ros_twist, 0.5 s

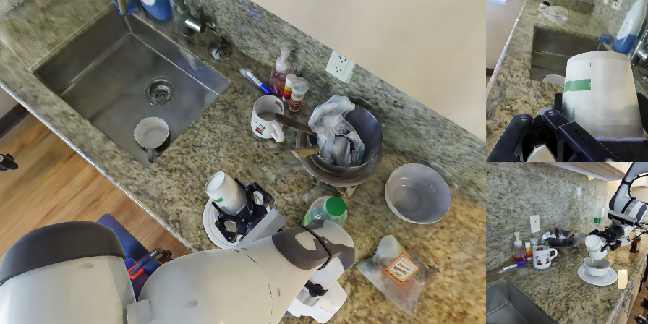R 429 10 164, 16 96 -22, 96 -11 24, 73. Camera 281 -167 933, 28 23 -93, 64 -77 0

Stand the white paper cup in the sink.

twist: {linear: {x: 0.038, y: 0.082, z: 0.014}, angular: {x: -1.02, y: 0.50, z: 0.06}}
gripper: {position: 0.073}
